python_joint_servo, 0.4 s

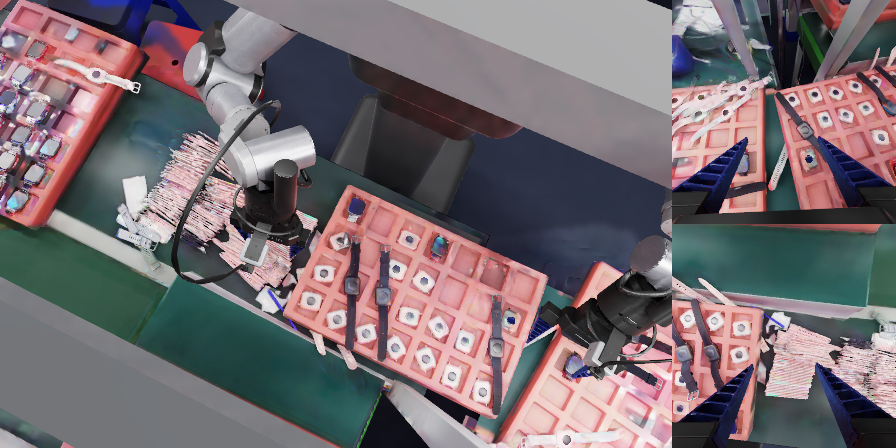R joints -34 -39 24 -129 -37 106 -44, 378 -171 167, 43 5 -90, 12 -99 0, 90. L joints 24 47 31 -122 69 60 107, 336 423 171, 68 -16 -72, -23 -97 0, 103. Camera 453 14 1086, -19 -9 -98, -42 91 0
right.servo_j([-0.601, -0.686, 0.422, -2.247, -0.638, 1.852, -0.764])
right.gripper.move(0.090)
left.servo_j([0.415, 0.820, 0.546, -2.122, 1.202, 1.056, 1.862])
left.gripper.move(0.103)

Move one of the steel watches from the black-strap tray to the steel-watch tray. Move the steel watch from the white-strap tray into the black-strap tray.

right.servo_j([-0.819, -0.679, 0.816, -2.309, -0.761, 1.910, -0.264])
right.gripper.move(0.047)
left.servo_j([0.327, 0.917, 0.493, -1.828, 1.239, 1.091, 1.958])
left.gripper.move(0.064)
